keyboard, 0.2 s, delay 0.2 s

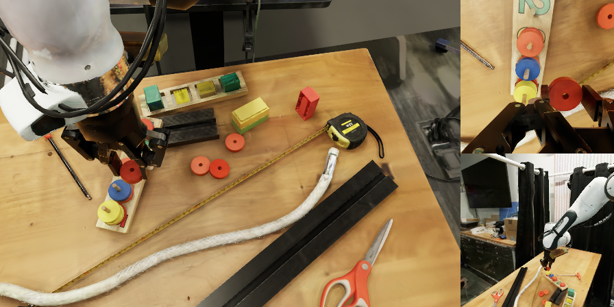R -144 480 221, 1 99 -11, 99 -2 -12, 36. Camera 601, 0 89 46, 100 0 0

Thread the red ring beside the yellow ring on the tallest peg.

> a11 f5 s6 x35
